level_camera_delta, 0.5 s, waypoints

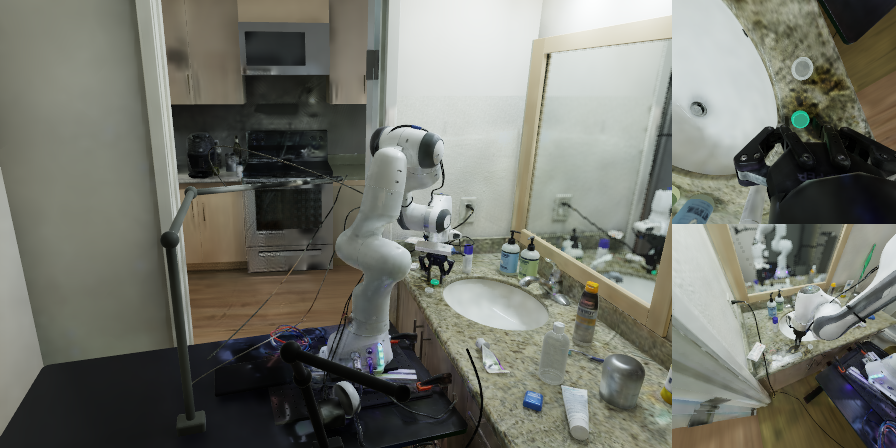R 389 731 1601, 0 100 -1, -88 0 48, 46. Camera 744, 0 30 95, 100 0 0

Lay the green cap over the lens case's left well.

R499499497500500500457
